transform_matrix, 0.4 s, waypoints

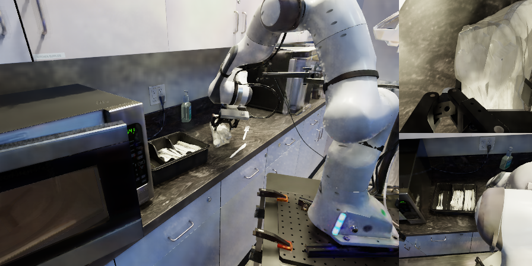R 431 -468 46, 24 -17 -96, 90 40 15, 71. Camera 237 607 508, 26 -88 -39, -96 -28 -2
matrix: -0.362 0.902 0.237 0.431 0.899 0.405 -0.168 -0.468 -0.248 0.152 -0.957 0.046; gripper: 0.071

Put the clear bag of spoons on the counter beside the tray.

matrix: -0.361 0.898 0.253 0.430 0.897 0.408 -0.167 -0.468 -0.254 0.166 -0.953 0.046; gripper: 0.087
